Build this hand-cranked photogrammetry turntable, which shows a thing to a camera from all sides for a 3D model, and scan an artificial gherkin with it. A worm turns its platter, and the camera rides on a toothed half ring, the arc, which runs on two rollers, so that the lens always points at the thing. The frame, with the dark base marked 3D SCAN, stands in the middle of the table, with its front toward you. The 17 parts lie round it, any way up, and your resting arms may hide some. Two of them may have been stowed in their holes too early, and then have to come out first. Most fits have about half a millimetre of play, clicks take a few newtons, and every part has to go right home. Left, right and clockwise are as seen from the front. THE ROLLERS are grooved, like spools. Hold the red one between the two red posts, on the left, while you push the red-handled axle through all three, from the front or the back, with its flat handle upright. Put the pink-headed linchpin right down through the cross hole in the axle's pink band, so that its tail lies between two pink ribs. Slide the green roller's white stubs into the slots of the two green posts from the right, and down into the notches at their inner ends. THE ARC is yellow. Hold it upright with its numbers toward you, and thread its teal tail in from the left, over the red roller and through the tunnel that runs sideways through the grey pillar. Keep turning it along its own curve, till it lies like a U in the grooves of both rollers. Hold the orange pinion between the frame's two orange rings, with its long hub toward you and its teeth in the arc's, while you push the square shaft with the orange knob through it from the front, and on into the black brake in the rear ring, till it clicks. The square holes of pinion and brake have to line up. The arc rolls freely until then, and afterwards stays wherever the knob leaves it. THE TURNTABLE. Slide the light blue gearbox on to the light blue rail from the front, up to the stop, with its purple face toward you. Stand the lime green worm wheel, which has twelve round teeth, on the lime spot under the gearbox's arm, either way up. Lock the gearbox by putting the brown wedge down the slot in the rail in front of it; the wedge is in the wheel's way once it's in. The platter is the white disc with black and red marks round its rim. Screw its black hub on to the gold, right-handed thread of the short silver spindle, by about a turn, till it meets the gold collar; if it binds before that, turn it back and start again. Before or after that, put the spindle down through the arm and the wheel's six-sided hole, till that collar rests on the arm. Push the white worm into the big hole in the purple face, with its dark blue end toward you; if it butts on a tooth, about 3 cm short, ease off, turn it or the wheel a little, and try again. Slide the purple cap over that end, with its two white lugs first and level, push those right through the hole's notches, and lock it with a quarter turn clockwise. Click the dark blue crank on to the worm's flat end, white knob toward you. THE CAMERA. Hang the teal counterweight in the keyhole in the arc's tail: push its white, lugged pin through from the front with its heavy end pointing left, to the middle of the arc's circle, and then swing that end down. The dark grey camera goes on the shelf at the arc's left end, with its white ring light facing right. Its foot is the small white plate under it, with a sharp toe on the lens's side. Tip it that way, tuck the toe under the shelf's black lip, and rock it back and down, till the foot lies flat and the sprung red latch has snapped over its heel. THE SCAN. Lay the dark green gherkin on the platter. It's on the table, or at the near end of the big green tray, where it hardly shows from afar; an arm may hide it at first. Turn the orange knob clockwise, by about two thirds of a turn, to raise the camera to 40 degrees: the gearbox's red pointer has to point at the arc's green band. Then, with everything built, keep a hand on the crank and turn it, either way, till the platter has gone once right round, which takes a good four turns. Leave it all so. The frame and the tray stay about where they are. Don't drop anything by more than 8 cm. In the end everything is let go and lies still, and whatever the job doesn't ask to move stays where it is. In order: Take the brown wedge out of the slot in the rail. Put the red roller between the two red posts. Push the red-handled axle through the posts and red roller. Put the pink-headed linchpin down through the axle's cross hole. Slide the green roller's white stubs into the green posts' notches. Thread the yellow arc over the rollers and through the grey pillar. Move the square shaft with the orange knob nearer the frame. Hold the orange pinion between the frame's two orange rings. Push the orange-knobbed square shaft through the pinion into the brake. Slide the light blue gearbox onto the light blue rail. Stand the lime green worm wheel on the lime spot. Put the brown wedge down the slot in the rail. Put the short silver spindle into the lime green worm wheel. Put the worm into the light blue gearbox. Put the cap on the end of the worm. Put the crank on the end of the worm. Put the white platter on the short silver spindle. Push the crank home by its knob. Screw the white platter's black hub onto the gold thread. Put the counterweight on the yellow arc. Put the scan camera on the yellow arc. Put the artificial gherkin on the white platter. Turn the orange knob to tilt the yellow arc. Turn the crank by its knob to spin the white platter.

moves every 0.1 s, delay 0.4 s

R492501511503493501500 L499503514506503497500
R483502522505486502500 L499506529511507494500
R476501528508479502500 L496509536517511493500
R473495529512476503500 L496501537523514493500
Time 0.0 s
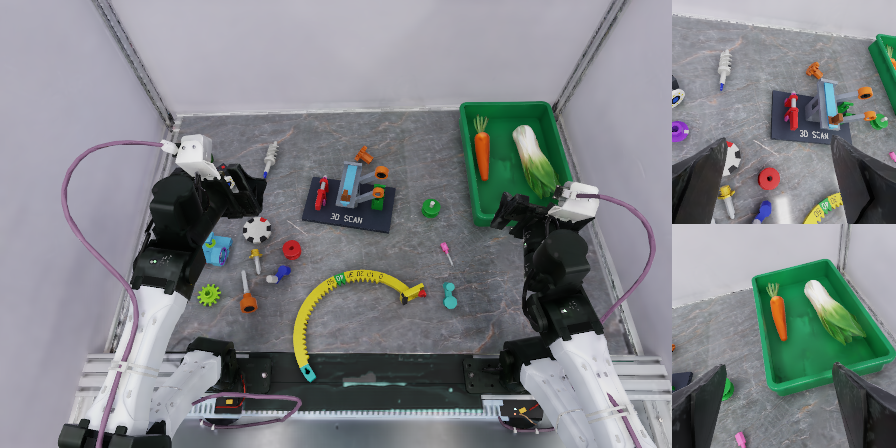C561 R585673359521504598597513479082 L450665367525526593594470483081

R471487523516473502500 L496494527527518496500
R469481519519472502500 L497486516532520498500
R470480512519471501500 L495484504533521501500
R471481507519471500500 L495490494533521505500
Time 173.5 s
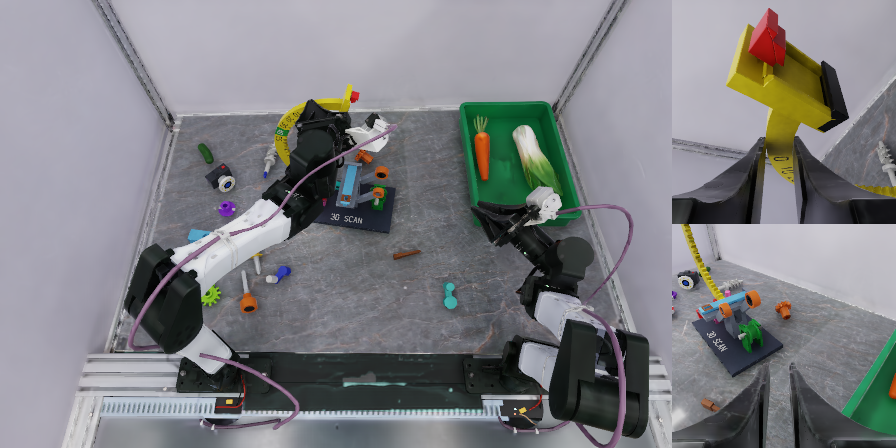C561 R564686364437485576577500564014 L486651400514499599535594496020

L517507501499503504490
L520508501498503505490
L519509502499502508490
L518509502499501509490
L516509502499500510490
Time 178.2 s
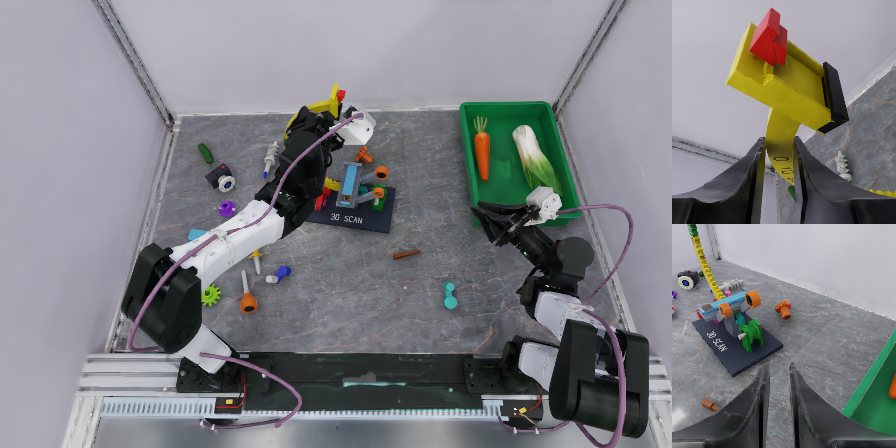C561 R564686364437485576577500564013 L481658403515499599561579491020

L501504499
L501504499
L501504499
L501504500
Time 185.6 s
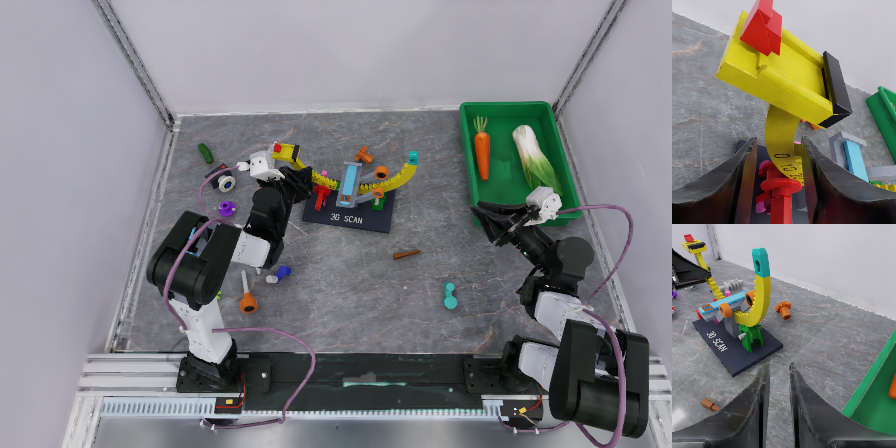C561 R564686364437485576577500564013 L472707403519505598584447487034

L499493501
L499493501
L499493501
L499493501
L499493501
L499494501
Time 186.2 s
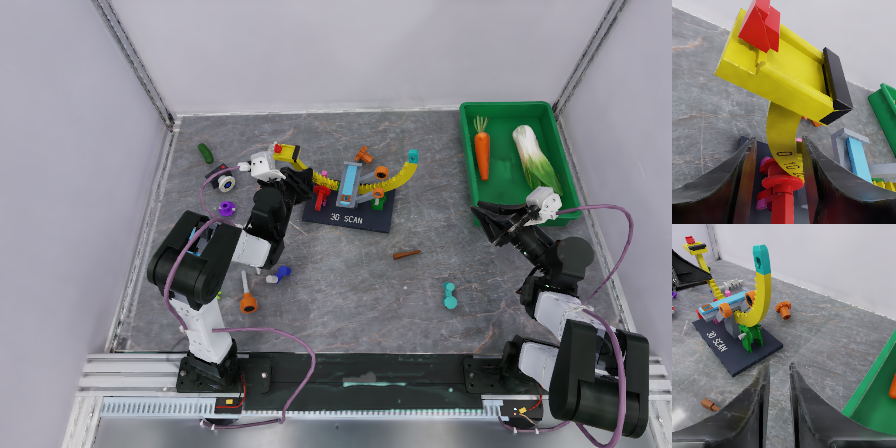C561 R564686364437485576577500564013 L472707403519505598584447487034

L499494501
L499495501
L499496501
L499497501
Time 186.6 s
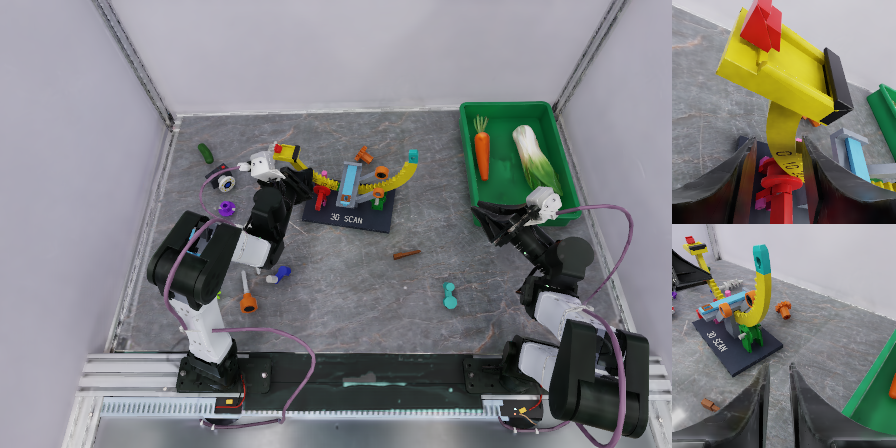C561 R564686364437485576577500564013 L472707403519505598583446487034

L499498501
L499498501
hold
hold
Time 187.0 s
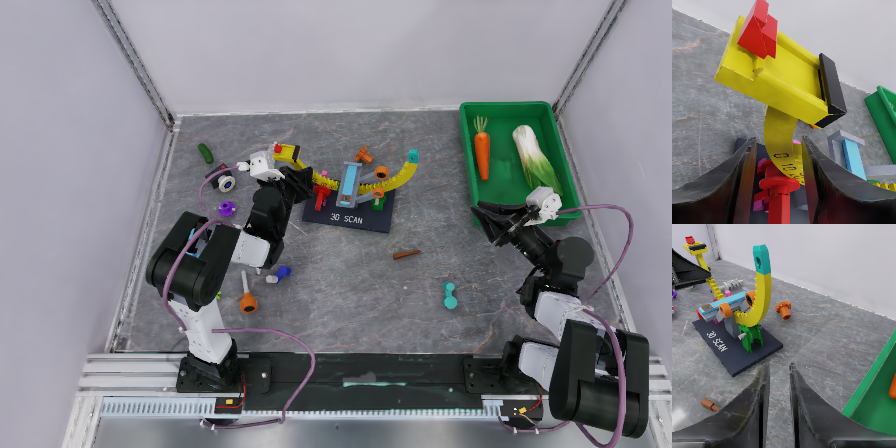C561 R564686364437485576577500564013 L472706403519504598583446487034

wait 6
L500499494
L499499488
L498499484
L499504484500501501500
L499507485
L500509486
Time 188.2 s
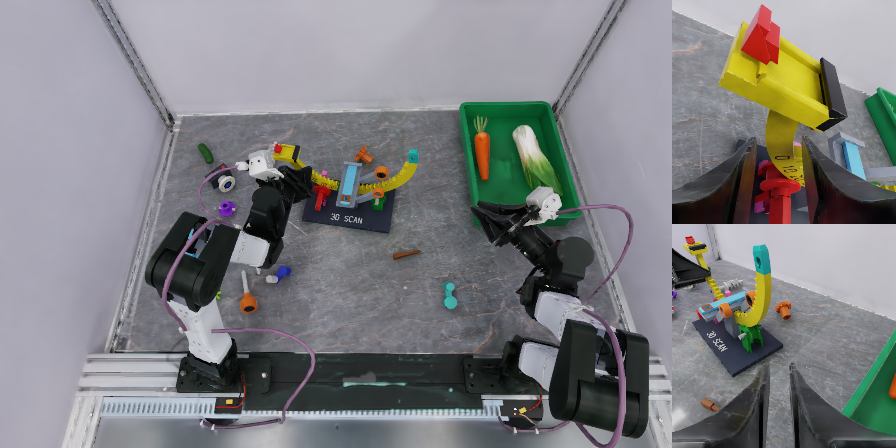C561 R564686364437485576577500564013 L472704403518503598583445486034

L500509485
L501506484
L501505484
L500506485
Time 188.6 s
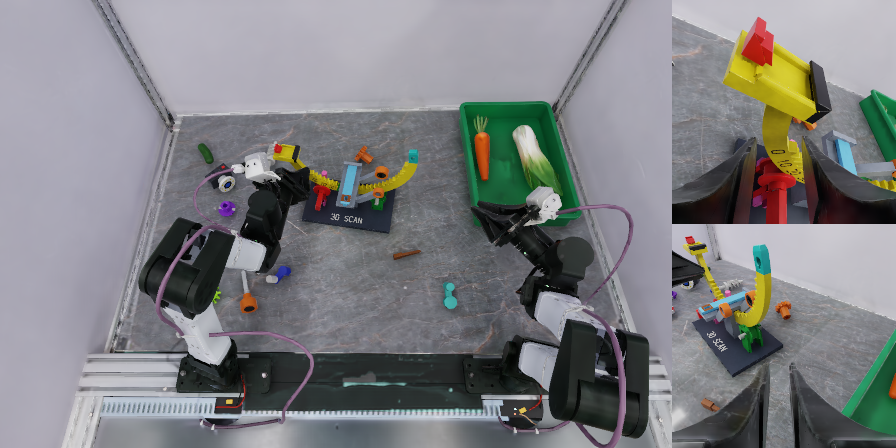C561 R564686364437485576577500564013 L470704400518502598583445486034

L500507489
L501508492
L502509493
L502509493
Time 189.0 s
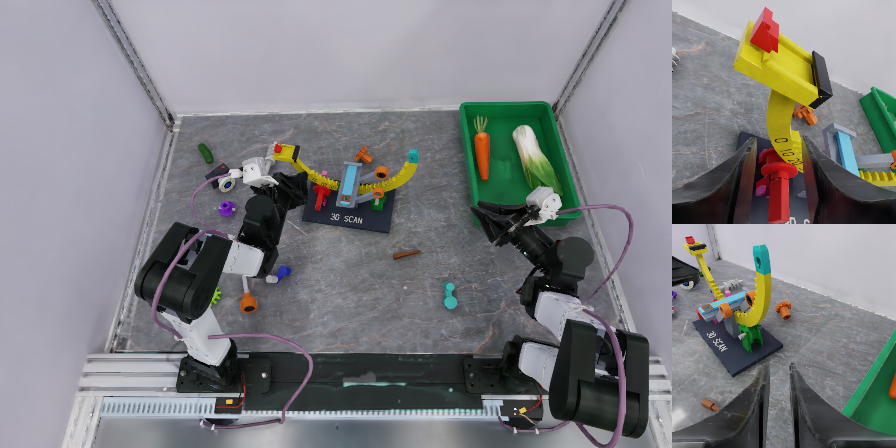C561 R564686364437485576577500564013 L469703398518502598582445486034

L502509493
L502508494
L501505497
L500502499
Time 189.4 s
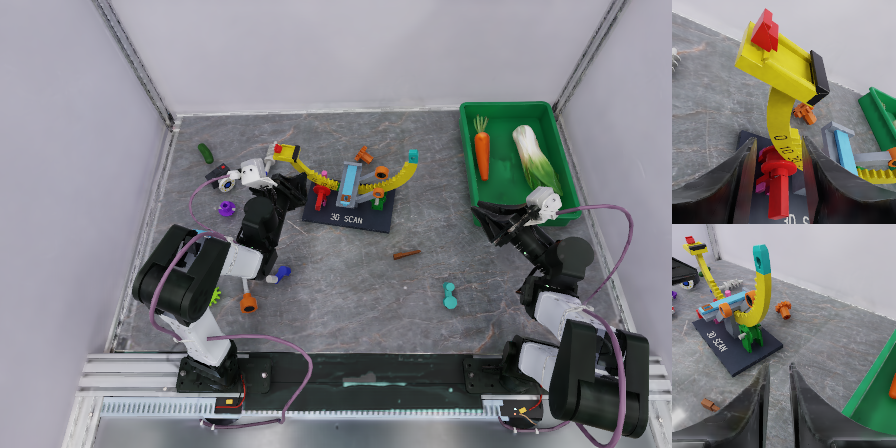C561 R564686364437485576577500564013 L469703397518502598582445486034

L499502500
L499502500
L499502500
L500502500
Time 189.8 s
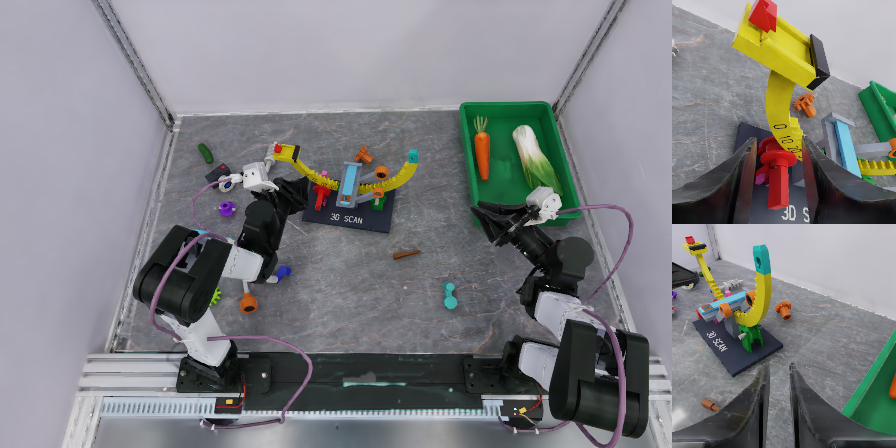C561 R564686364437485576577500564013 L470704395519503598582445485034

L500502500
L500502500
L500502500
L500502500
L500502500
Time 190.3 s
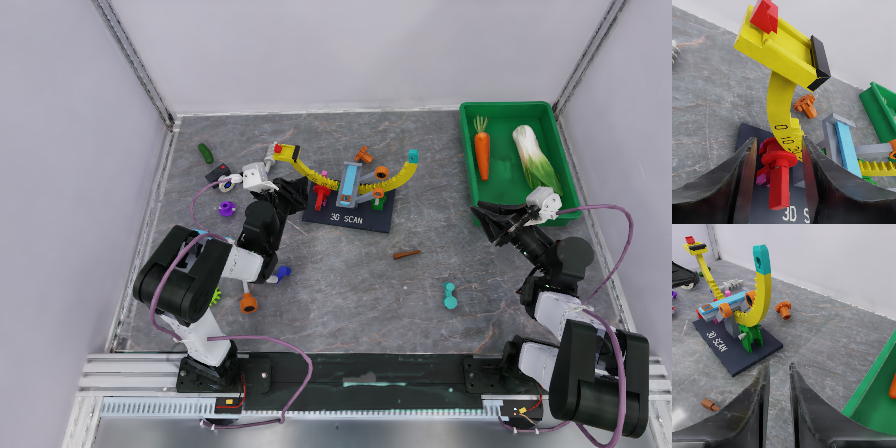C561 R564686364437485576577500564013 L470704395519503598583446486034

hold
L500502500
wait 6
L501502503493501504536
L501502506486501507536
L502500500479502509525
L504492494478503509500
L500497480475504509500
L495509470471504510500
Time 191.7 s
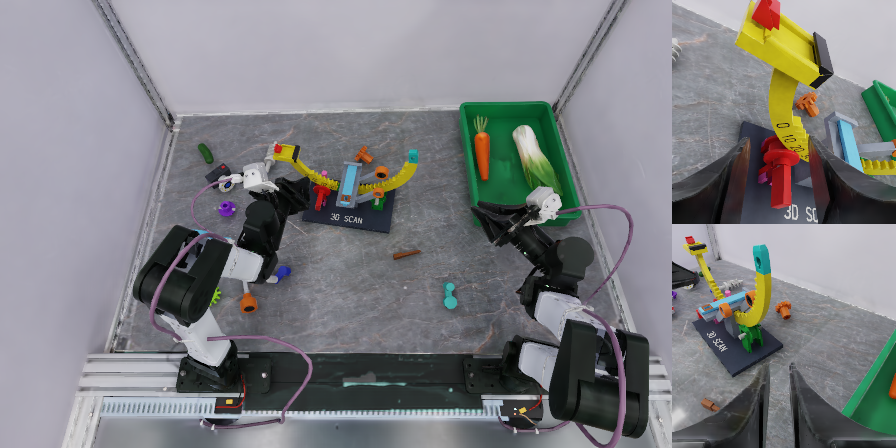C561 R564686364437485576577500564013 L470707395519509598584448489069

L491519458468503510500
L488519451468503509500
L491514461476502506500
L490513460477501505500
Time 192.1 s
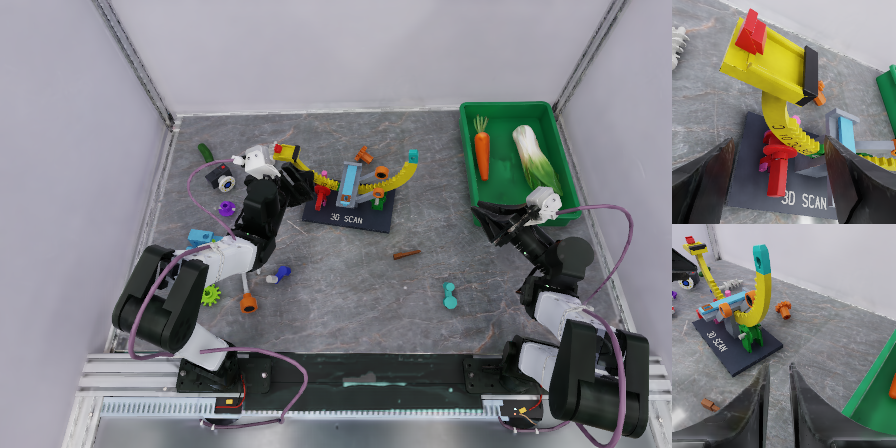C561 R564686364437485576577500564013 L469702394518526595588452496070

L489512458478500504500
L489508460480500503500
L487504458481499502500
L485505458481498502500
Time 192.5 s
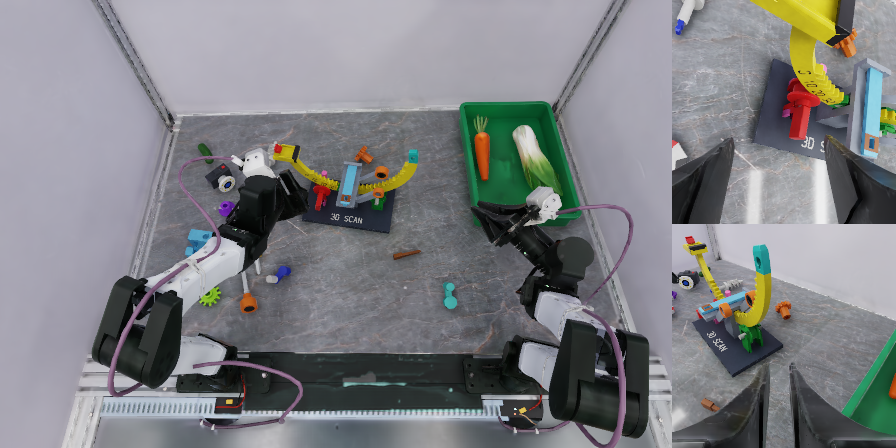C561 R564686364437485576577500564013 L466707383516549585592461505070

L484507459482497503500
L483508456481497503500
L482509454481497503500
L482508456481496503500
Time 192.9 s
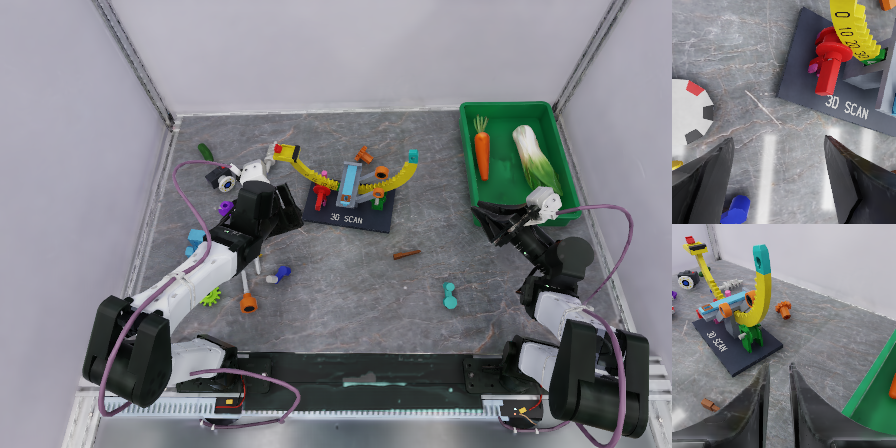C561 R564686364437485576577500564013 L461710371513565575594468511070

L481510454480496503500
L479513453479496504500
L479512455480495504500
L478512454479495504500
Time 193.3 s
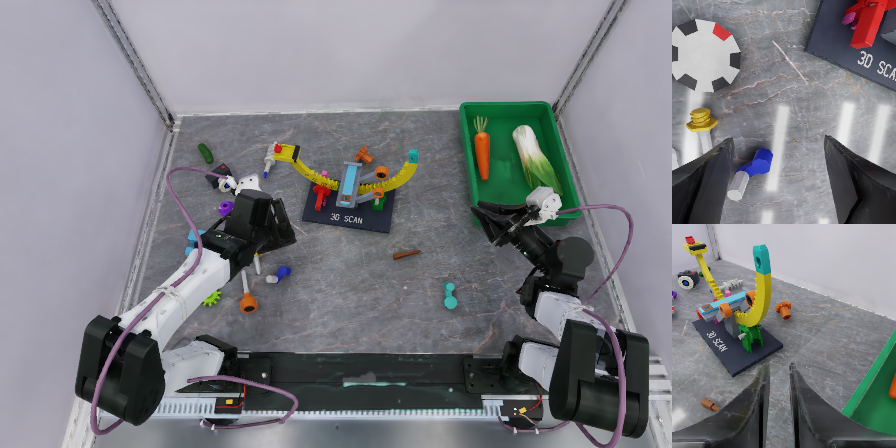C561 R564686364437485576577500564013 L457714360509576564595475516070

L477514451478495504500
L479513456479496503500
L481514456479496503500
L483514458479497503500
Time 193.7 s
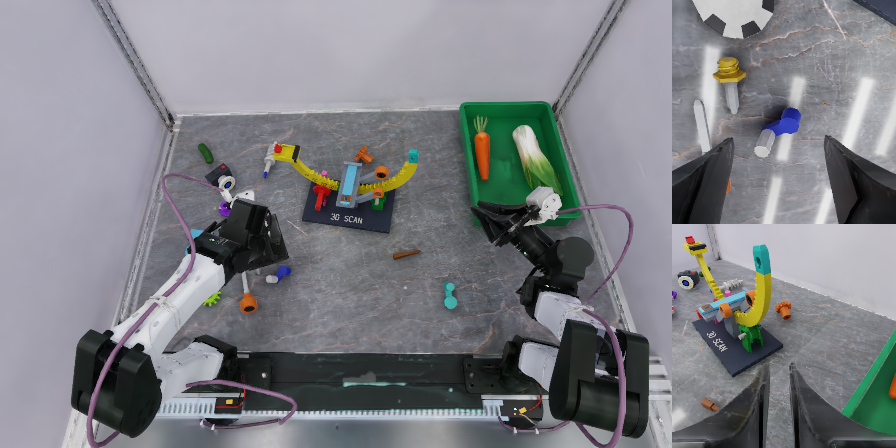C561 R564686364437485576577500564013 L452717349504586551596483521070

L484513460480498503500
L486511465482499503500
L488510469483499502500
L490509472484500501500
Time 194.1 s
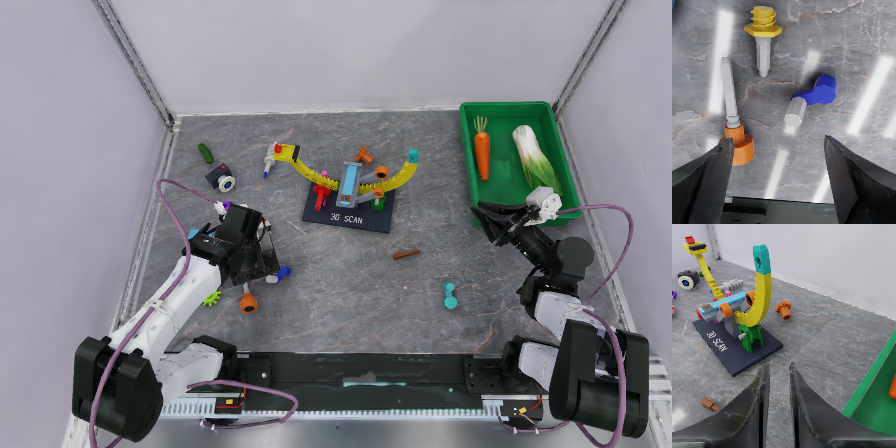C561 R564686364437485576577500564013 L447720340500593537596490526070

L491508473485499501500
L492507475486499501500
L493506476486500501500
L492506476486499501500
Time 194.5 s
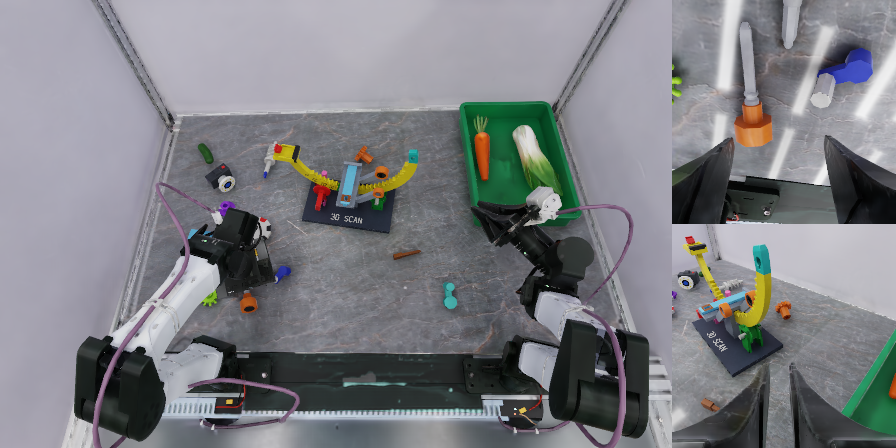C561 R564686364437485576577500564013 L444723334498596526596495527070

L492506476487499501500
L493504478489499500500
L495503481490499500500
L496502484491499500500
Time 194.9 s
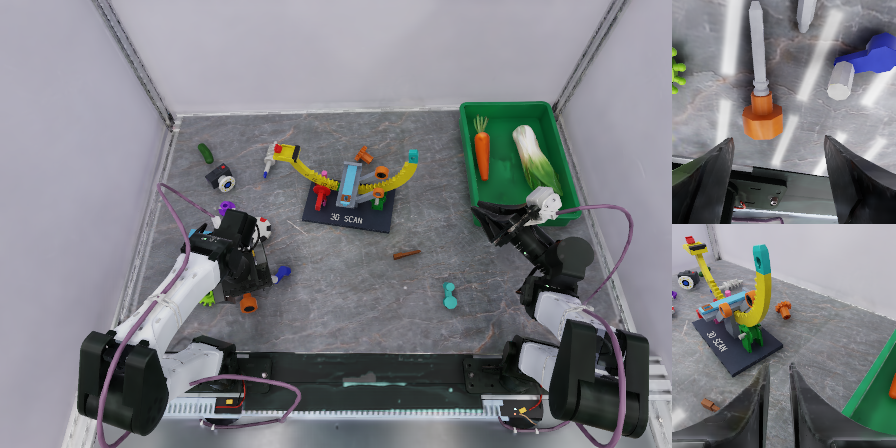C561 R564686364437485576577500564013 L443724331497598519596498527070

L497501485492499500500
L497500486493499500500
L497500486493499500500
L497500488494499500500
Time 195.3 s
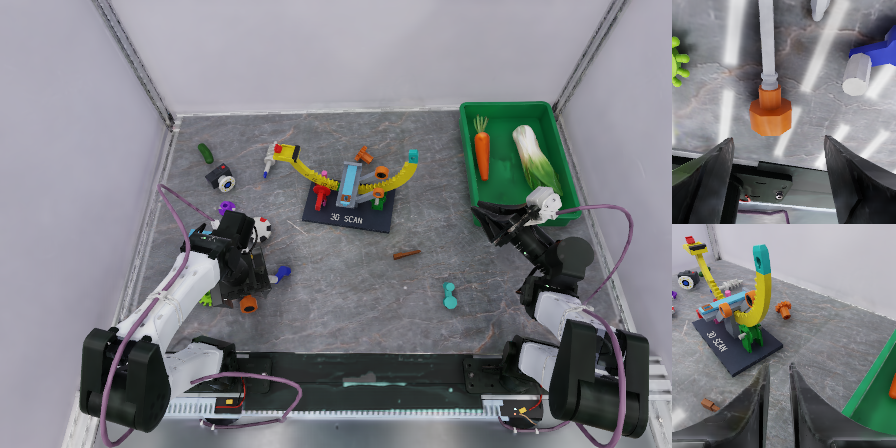C561 R564686364437485576577500564013 L442725329497599515596499527070

L498500491496499500500
L499500495
L499500498
hold
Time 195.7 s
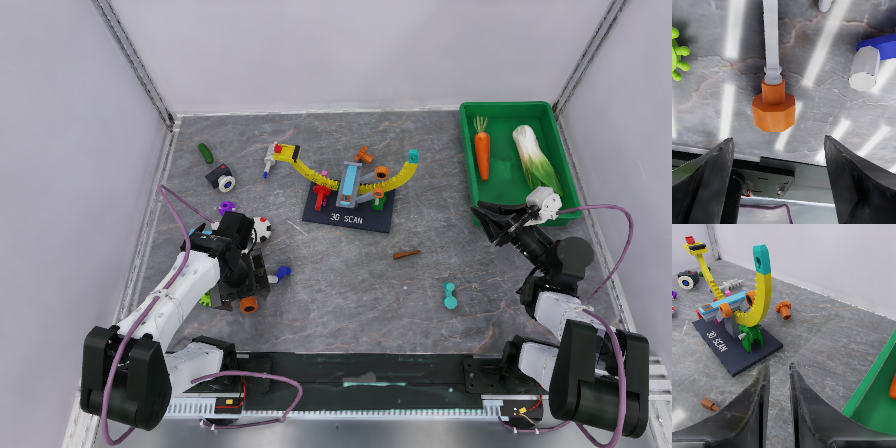C561 R564686364437485576577500564013 L442725327497599511596500527070

hold
hold
hold
L500509504501501500485
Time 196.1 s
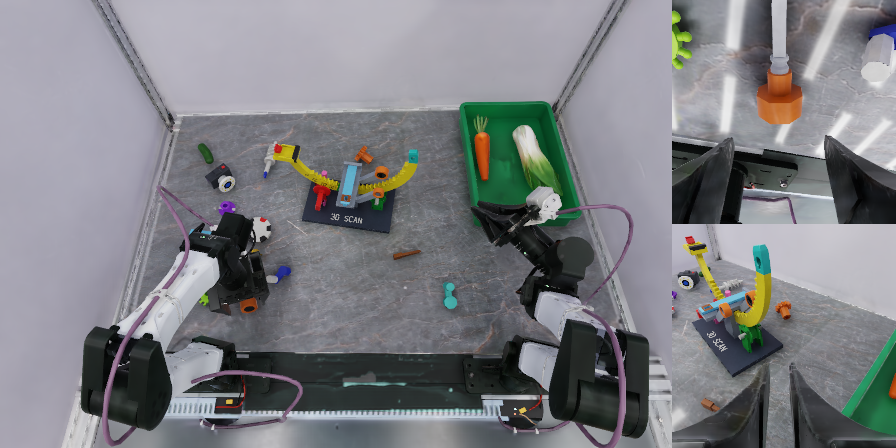C561 R564686364437485576577500564013 L441725325497600508596500528070

L499515506501501501485
L500517507501501501490
L500517510
L501514512504501500500
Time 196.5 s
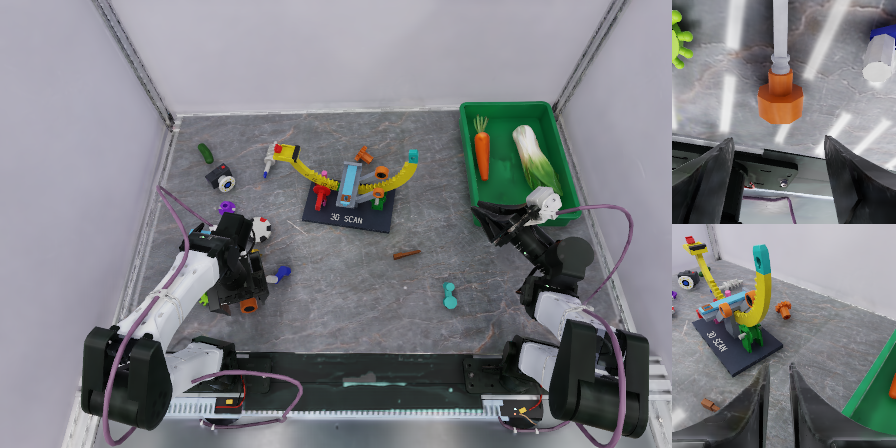C561 R564686364437485576577500564013 L441726325497600508596501528066

L501513512504501499500
L501510511504501500500
L500509511504500500500
L501509510504500500500
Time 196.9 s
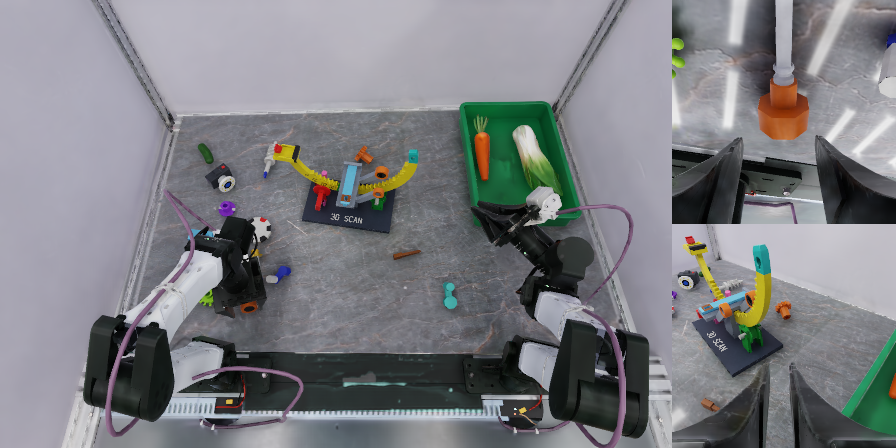C561 R564686364437485576577500564013 L441731325496600506596502527056

L500510508503500500500
L500510508
L500508508
L500505508503500500500
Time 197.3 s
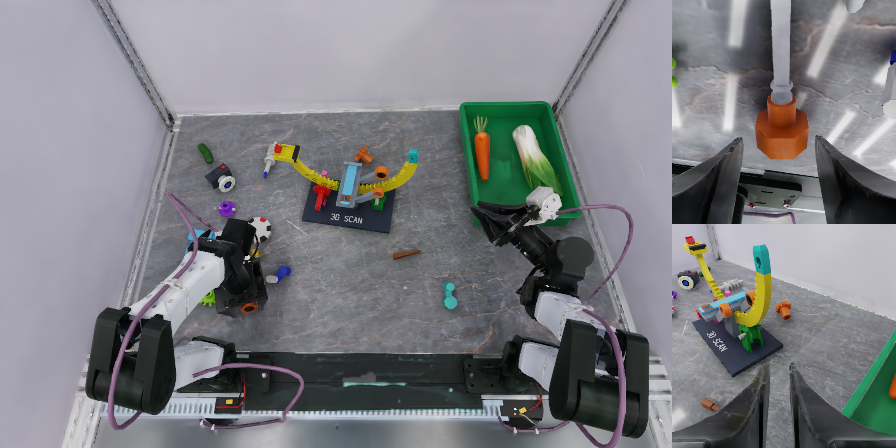C561 R564686364437485576577500564013 L441734326497600507596502527056

L501503508503500500500
L501502507
L500501506
L500501506
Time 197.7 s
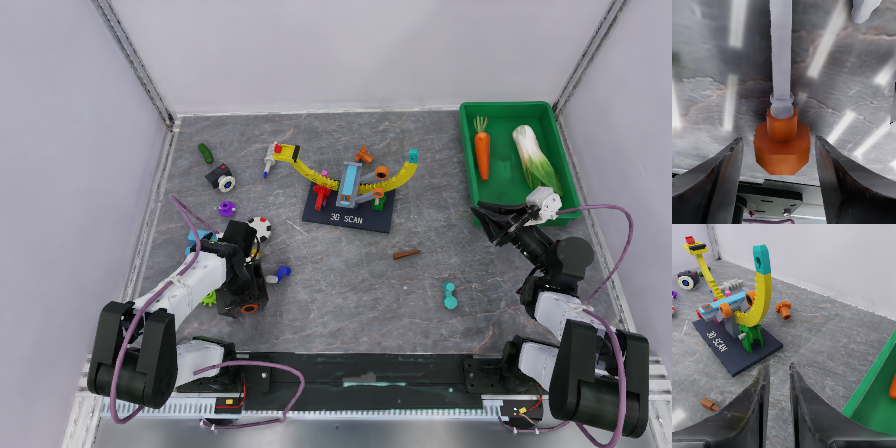C561 R564686364437485576577500564013 L441736326497600506596502527056

L500501505
L500501503
hold
hold
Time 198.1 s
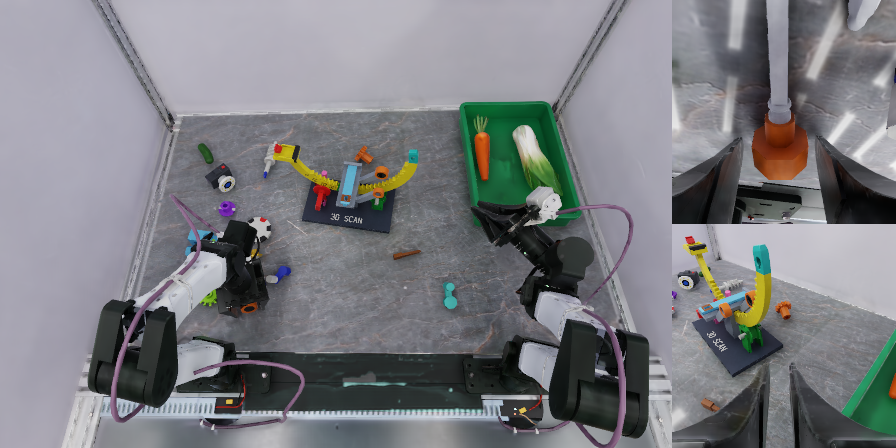C561 R564686364437485576577500564013 L441736327497600508596501527056

hold
L500500499500500500465
L500500499500500500465
L500500500500500500475
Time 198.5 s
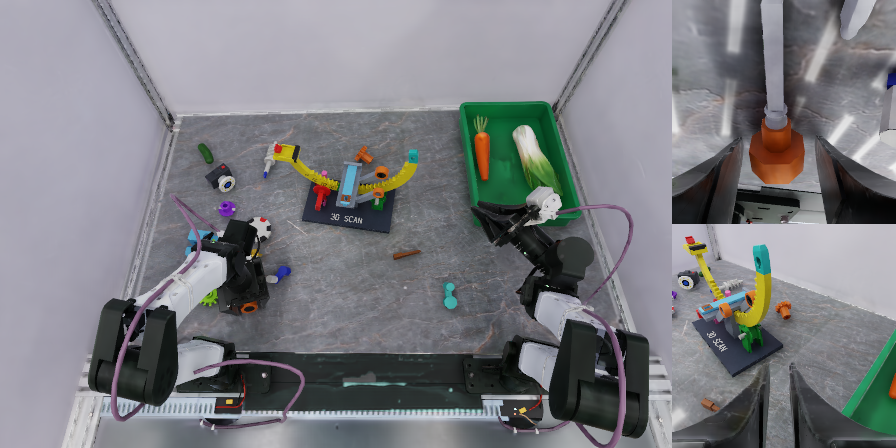C561 R564686364437485576577500564013 L441737328497600509596500527056

L500500500500500500486
L500500500500500500486
L500499500500500500486
hold
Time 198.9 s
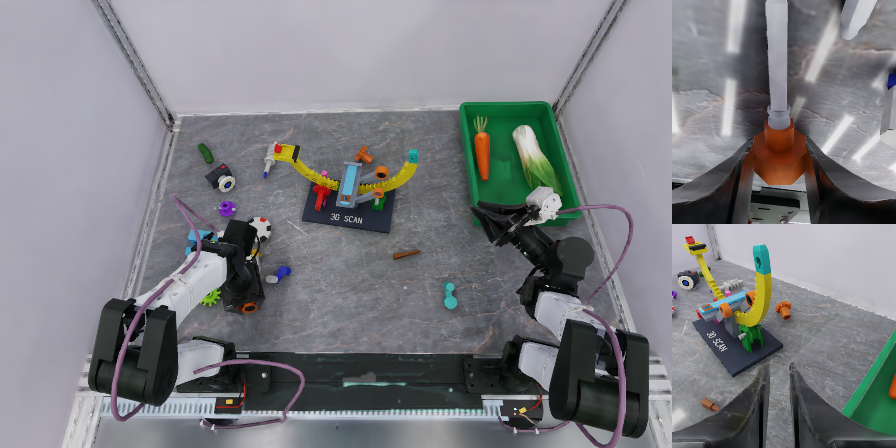C561 R564686364437485576577500564013 L441737328497600509596501527035

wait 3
L500488500
L500476500
L517466505500497499490
L534459511500494499490
L545465513499491499490
L546475510497488500490
L541482509496484501490
L526488505497486502490
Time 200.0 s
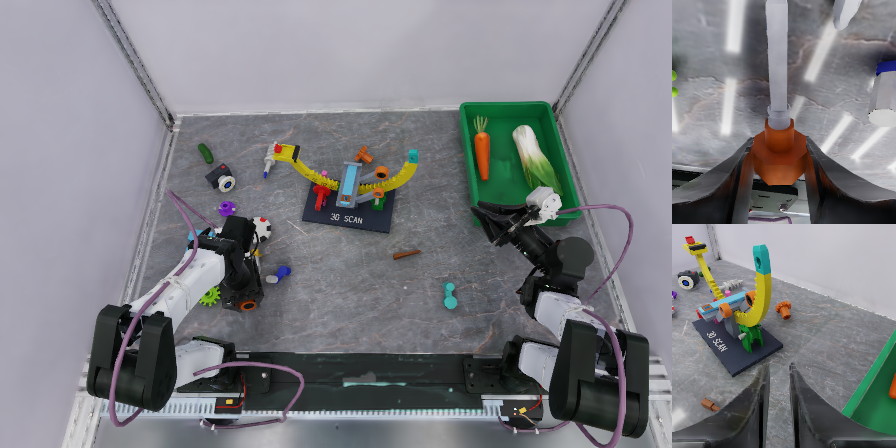C561 R564686364437485576577500564013 L444729330498599511596499527036

L527489510498486502490
L530491513499486502490
L539491518499486502490
L543496521501487502490
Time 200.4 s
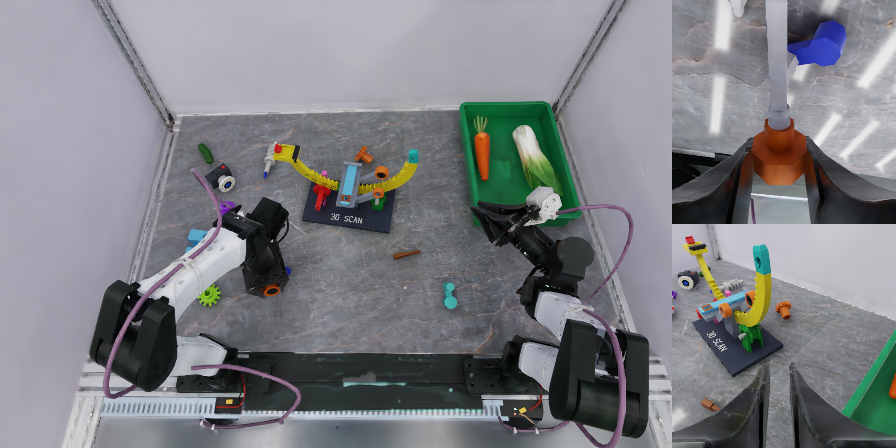C561 R564686364437485576577500564013 L458723334499600508595499532036

L542500523501486502490
L539504523501485503490
L536511525502486502490
L531515524503487502490
